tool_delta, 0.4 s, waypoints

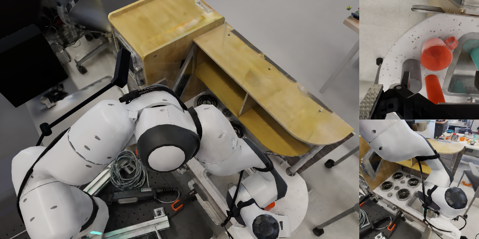R 290 1049 161, 18 97 18, -67 -1 74, 86. Camera 1152, 0 86 50, 100 0 0

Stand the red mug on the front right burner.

R503500576501500500499
